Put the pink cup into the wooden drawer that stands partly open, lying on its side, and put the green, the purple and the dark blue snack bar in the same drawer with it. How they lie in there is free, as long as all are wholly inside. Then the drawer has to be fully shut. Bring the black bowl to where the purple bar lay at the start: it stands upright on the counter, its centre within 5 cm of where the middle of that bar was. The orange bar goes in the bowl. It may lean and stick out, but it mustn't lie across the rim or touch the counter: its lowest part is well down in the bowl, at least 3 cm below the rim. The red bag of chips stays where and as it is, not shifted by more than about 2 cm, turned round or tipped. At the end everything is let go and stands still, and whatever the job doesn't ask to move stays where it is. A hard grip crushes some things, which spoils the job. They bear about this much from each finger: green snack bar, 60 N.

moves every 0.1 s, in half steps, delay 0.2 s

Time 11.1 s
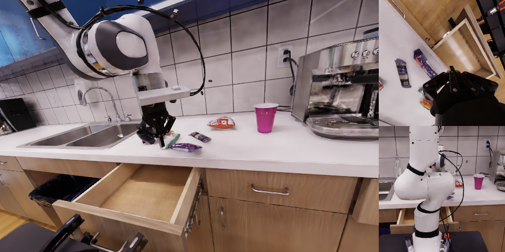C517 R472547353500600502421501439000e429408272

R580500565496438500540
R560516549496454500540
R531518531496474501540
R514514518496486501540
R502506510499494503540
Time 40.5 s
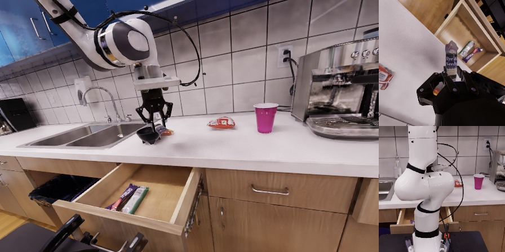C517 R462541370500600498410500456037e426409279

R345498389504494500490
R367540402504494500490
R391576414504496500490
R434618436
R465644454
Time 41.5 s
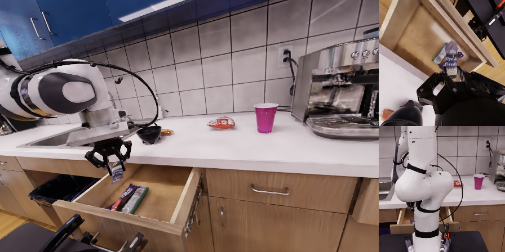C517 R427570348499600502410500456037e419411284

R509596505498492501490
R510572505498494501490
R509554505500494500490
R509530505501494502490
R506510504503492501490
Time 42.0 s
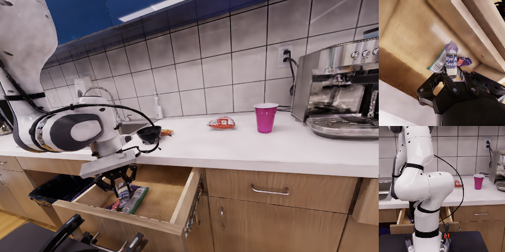C517 R427592348501600500410500456037e420425307

R507496502503492501490
R509488501502492499490
R508488499500492500490
R508488499500492500490
R507488497
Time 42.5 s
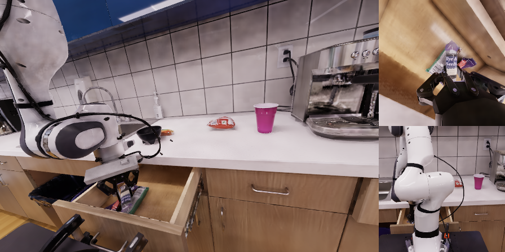C517 R427595348500600500411500455037e421428310

R506488498
R505488496
R502490495
R502492493
R501494491
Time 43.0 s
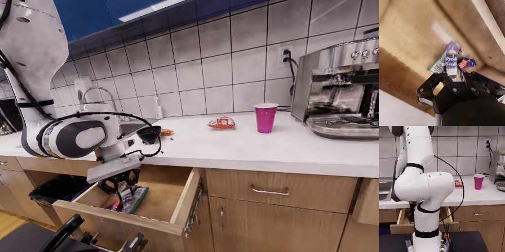C517 R427594349500600501412501452037e421428310

R499496492
R500498494
hold
hold
hold
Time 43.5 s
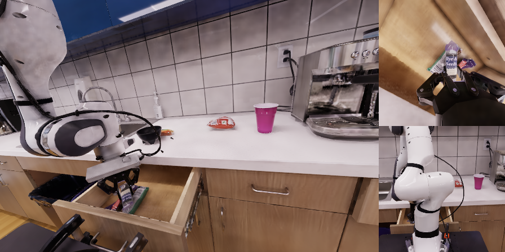C517 R428593348500600500412500452037e421427309

hold
hold
R499500503500500500514
R499500503500500500513
R499500503500500500513
R499500503500500500508
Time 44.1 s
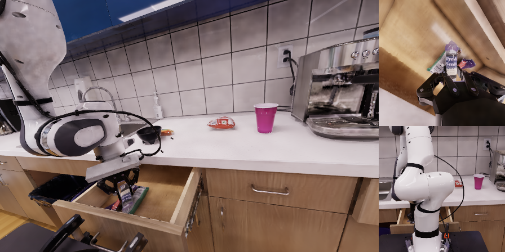C517 R428593348500600500412500452039e421427309

hold
hold
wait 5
R500470500
R500440500
R498392501
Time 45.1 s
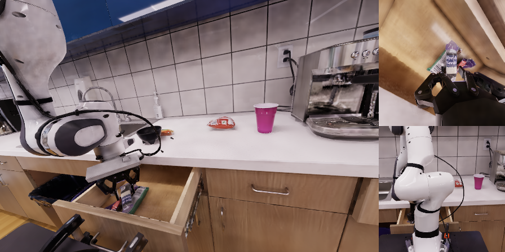C517 R428593348500600500412500452050e421426307

R497352497
R509330494504504500500
R520322490507506502500
R557344492512510502500
R592370498516514502500
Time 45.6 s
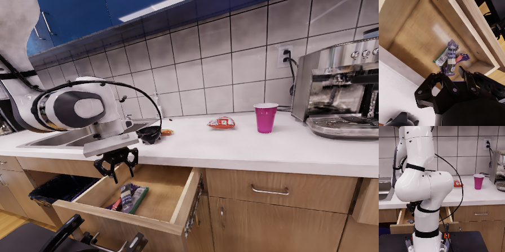C517 R430570352501600500413501451050e419414289

R623408507519516503500
R643438514520514503500
R654460521520512503500
R658468530520512503500
R662470539522512500500
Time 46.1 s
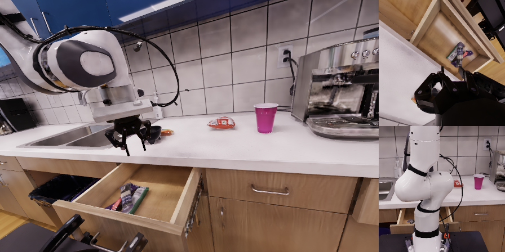C517 R449552354498599510409503459050e425406269

R667470546523512498500
R671476546521512498500
R675480547518512497500
R679482545516510498500
R679484545516510498500
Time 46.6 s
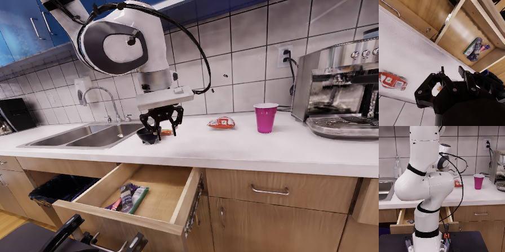C517 R477543359496596526405505468050e429407270

R681486545516512498500
R681488545516512498500
R681490545516512498500
R684492546516512498500
R684494546516512498500
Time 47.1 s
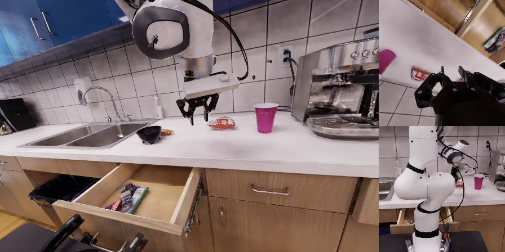C517 R507535366498592540403507477050e435411279

R684496546514512499500
R682498548515512500500
R683500550517512500500
R676504549517512500500
R671508546515512500500
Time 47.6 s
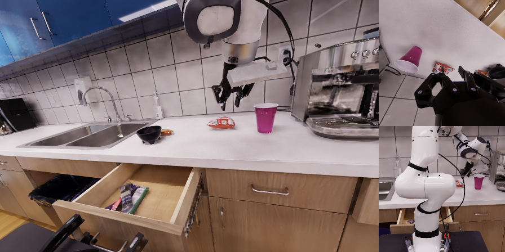C517 R537527373500585552401509486050e445418289

R643516540512510502500
R616522534509508501500
R579530525504506500500
R550534519
R531534514
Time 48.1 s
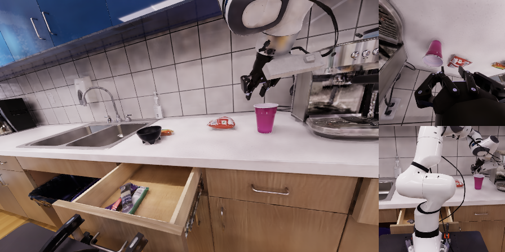C517 R561522379503580560401510492050e456428296

R523532508
R519530503501506502500
R518530502499506503500
R517528500499506503500
R514520499
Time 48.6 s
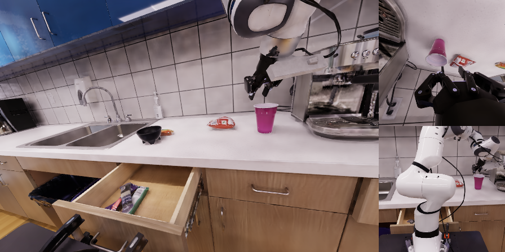C517 R564523381503579561401510492050e459431298

R511510500
R505502502
R503496501
R499496503
hold
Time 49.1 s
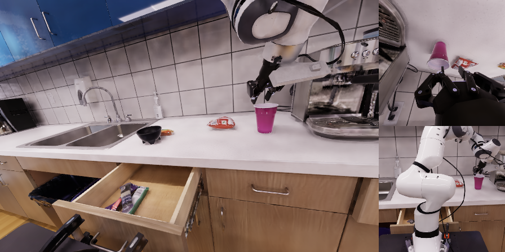C517 R566527381503580560401508494050e461433298

R497498497
R497498497
R497500497
R497500497
R497500497
R497500497
R497500497
R497500497
R497500497
R497500497
R497500497
R497498497
R497498497
R497498497
R497498499
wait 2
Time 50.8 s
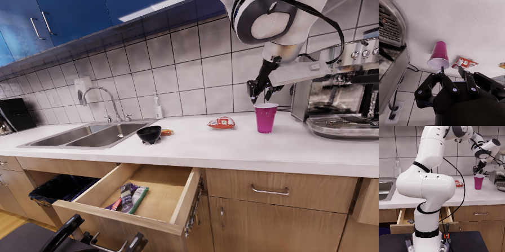C517 R566526381504580560401509495050e461433298

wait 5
R500520515
R498540533
R499556548
R505570556
R513566555
R520556550
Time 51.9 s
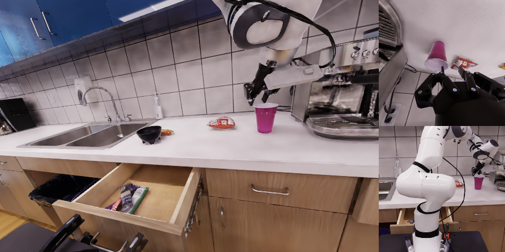C517 R564530383503580560401509494050e461434300

R522536539
R523520530
R521510522504502500460
R518504519504502500460
R517506517504502500460
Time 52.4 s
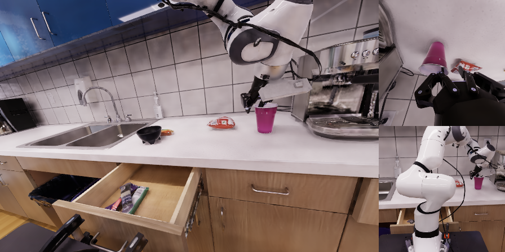C517 R564537388504581559401509494049e463439304

R517506517504502500462
R516508513504502500472
R512508508503500501481
R509506505503500501491
R503506501501500502493
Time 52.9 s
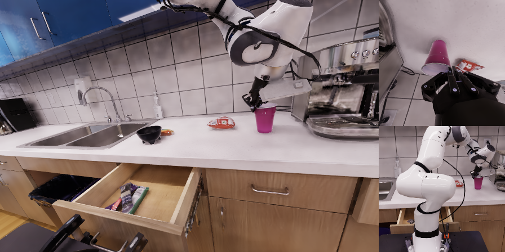C517 R565537390504580560401509495008e464441304

R497504499501500502493
R495504498498498501493
R493504498
R493504498
R493504498
R493504498
R493504498
R493504498
R493504498
R495504498
R495504498
R495504498
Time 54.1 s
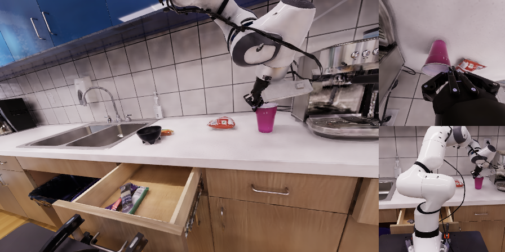C517 R566537391504579561401510495007e465442304

R495504498
R495504498
R491474495
R487444494497498499493
R449424475486490491493
R417406458477482481493
R377422439468476474493
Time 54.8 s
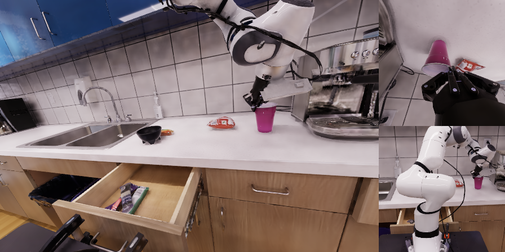C517 R565537391503581559401510492007e463440304

R350446424464472469493
R336474412463470467493
R331492405463470467493
R332500401463470467493
R334500402463468467493
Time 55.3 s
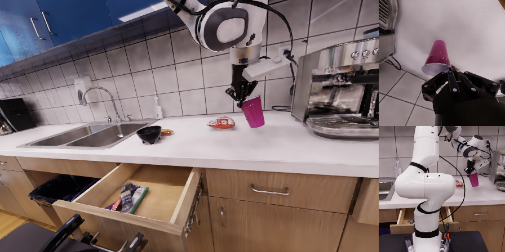C517 R546530383509592539408523468007e448426300

R333498405465468466493
R338496411470468469493
R376494435484478481493
R380496442488480485493
R413492455494486491493
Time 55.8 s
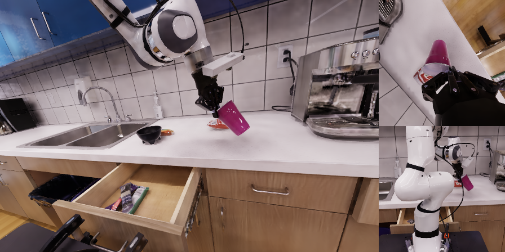C517 R516534367527596511427528438007e431414288

R402496453490482487493
R416494467494486491493
R390500455487480488493
R368504444479476485493
R348508435470472479493
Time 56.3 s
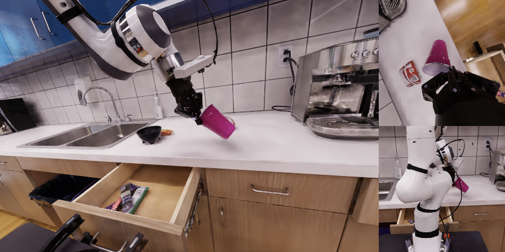C517 R504535360537593504438528426007e429409277

R334508432470468478493
R331508431467466476493
R335508430466466475493
R343522429466466475493
R350534430466468475493
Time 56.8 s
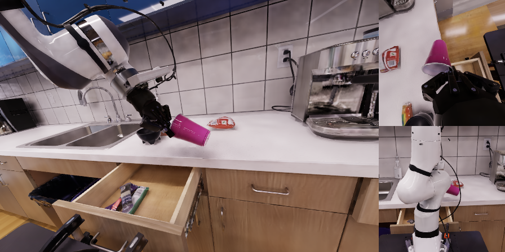C517 R478539349554584491460516410007e427407268

R386574444475476480493
R419610459483484485493
R459632473490494491493
R482642488496498495493
R495638498
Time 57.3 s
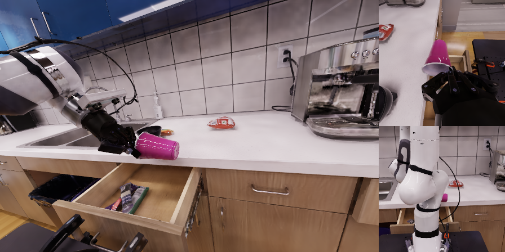C517 R454552337568572487480502402007e417409277

R499632509
R499630513
R497628514
R497616514
R497602514503504503493
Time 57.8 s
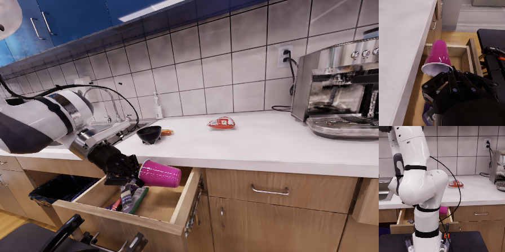C517 R453573335570570487481500402007e404420297

R497580514504504505493
R497564514506504504493
R494540513507504506493
R492522512507504506493
R492510512507504506493
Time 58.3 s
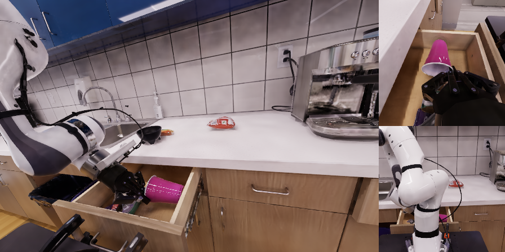C517 R454589336571569486481499402007e396433311

R491504510507504506493
R490502508507504506493
R490502508507504506493
R491500506506504504493
R494498502503502503493
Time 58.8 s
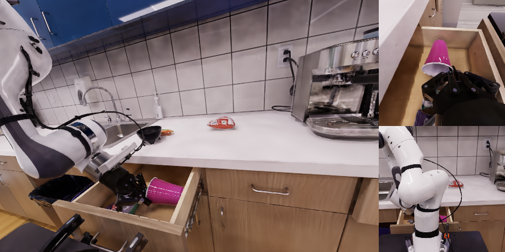C517 R454592337570570486481500402007e395436313

R496496501
R496494500
R496494500
R497494499
R499494498
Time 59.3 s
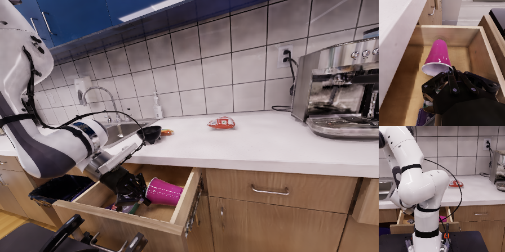C517 R453592337569571487480501402007e396436313

R500496496
R502496495
R502498495
R502498495
hold
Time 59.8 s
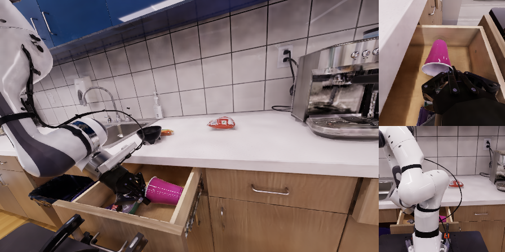C517 R453592338569571487480502402007e396435313

hold
hold
hold
hold
R501498502500500500523
R501498502500500500523
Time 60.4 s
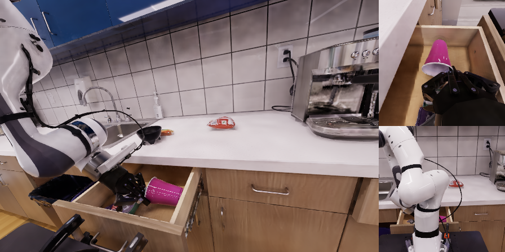C517 R453592337569571487480501402007e396435313

R501498502500500500522
R503500501500500500514
R502500499
hold
hold
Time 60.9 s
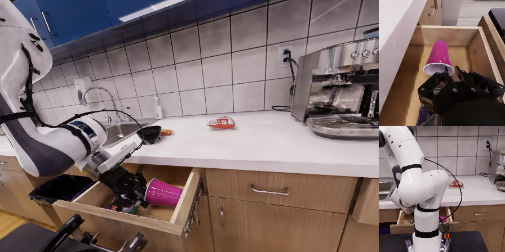C517 R453591337569571487480501402030e396435312

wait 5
R480490508
R458478514
R443456518
R432436518
R419404513504508499500
R411378503508514499500
R392376478525534499486
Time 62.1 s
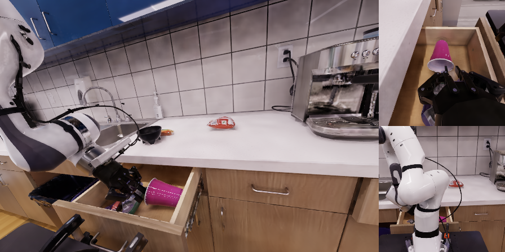C517 R447586340569571488479503402030e397430308

R380382457538550498486
R375402440550564495478
R376420431557570492488
R378446426559574492484
R382466424561574491492
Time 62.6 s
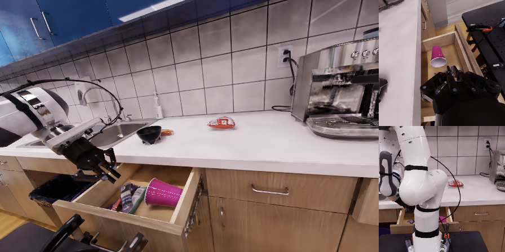C517 R429565338568572485456523413012e400416291

R385496421561576491494
R388520417561578491500
R400550421555572491500
R411572428550564491500
R441596448534546493500
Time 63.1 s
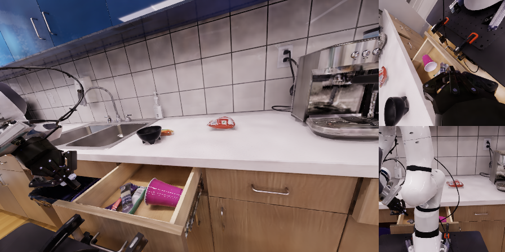C517 R408561325564575483426553457000e400412281

R468614463520530496500
R487612479509518496500
R497604486503512497500
R496574495503508497500
R491550504501506497500
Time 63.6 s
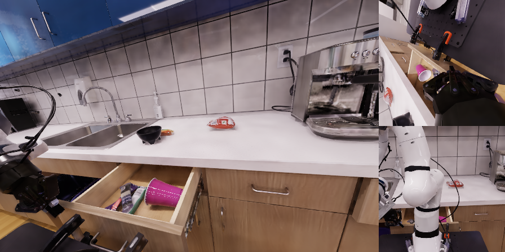C517 R401574317562577483421560485000e391416285

R488530507
R488522507
R487518505
R490518502
R489518500
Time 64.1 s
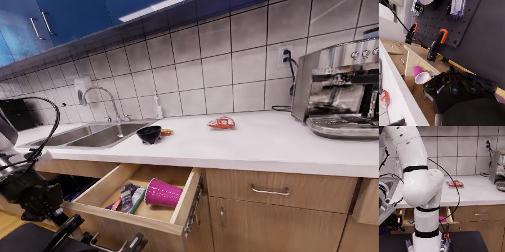C517 R401580317562576482422561486000e386421289

R493514498
R495510498
R495504498
R497498499
R497496499
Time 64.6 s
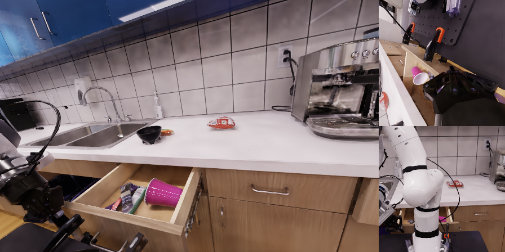C517 R401582317562576481421561488000e384423291

R500496500
R502496499
R502496499
R502496499
R502496499
R502496499
R502496499
R502496499
R502496499
R502496499
R502496499
R502496499
R503496497
R503498497
hold
R509500522510502498500
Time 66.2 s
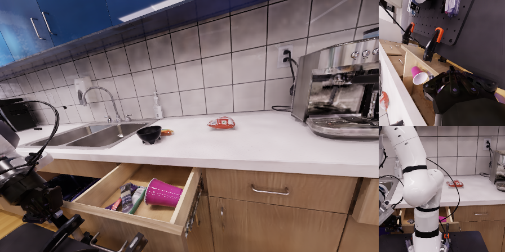C517 R400582317562576481421561488000e384423290

R514502546520506496500
R523514581534508493500
R527528607545510489500
R533540633552512486500
R539552654558512484500
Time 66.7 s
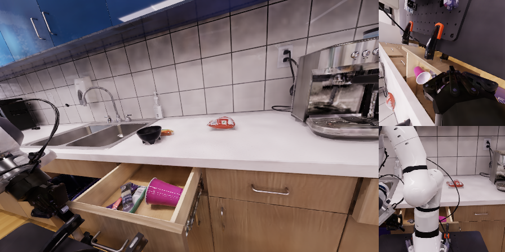C517 R403582322562577487422563500000e383424291

R543560664560512483500
R543566668560512483500
R541566664560510483500
R539564663558508484500
R538562661558506484500
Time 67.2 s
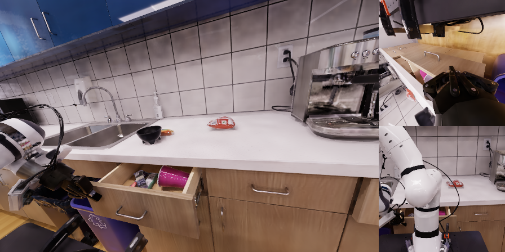C517 R409587343567574503429564530000e375431294

R537562660558506484500
R533556644548504485500
R528550631541500488500
R521542603527496492500
R514532580515492494500
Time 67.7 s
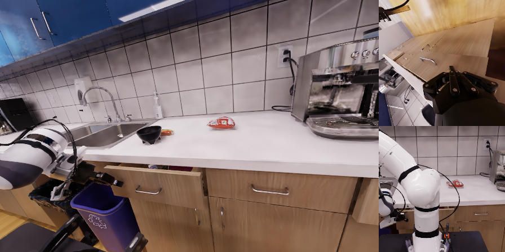C517 R416593365574565519438554557000e363448298

R510526563507492495500
R507522551503492497500
R506522547501492497500
R508522546499494498500
R510522548499494498500
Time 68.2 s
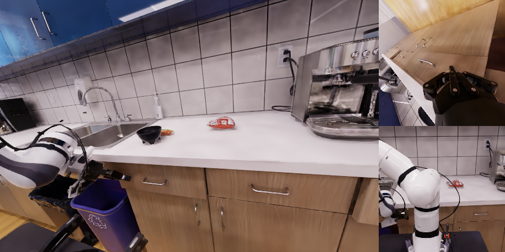C517 R419595375576560524440551562000e360456301

R511520549499494498500
R511520549497494499500
R511520549497492499500
R509520544497492497500
R507520540497492497500
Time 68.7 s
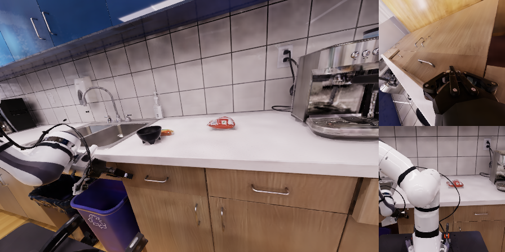C517 R419595379576560525440549563000e360457302

R507520540497492497500
R507520540497492497500
R507520540497492497500
R507520540497492497500
R507520540497492497500
R507520540497492497500
R503512514497492497500
R499504486497492497500
R490486442497492497500
R482468400497492497500
R479426392496492500500
R480390405496494501500
R488356436
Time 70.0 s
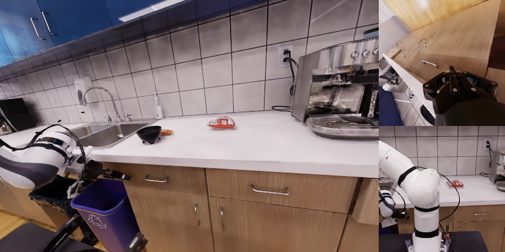C517 R419593372577559526440551562000e360453298

R495340459
R500334474493498505500
R500334478491498504500
R503336490488496509500
R503340501486496514500
